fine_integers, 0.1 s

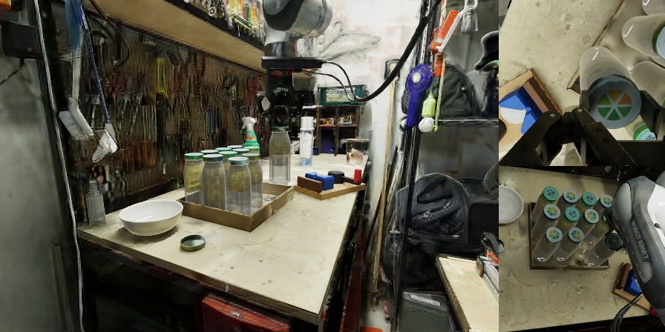R 568 -179 232, -1 1 -100, 87 49 0, 51. Camera 311 492 262, 46 -87 -19, -88 -47 -1
56778,-17945,23227,-15732,-27034,-37,5117

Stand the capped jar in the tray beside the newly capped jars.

59570,-17497,22950,-14686,-27760,-25,1150
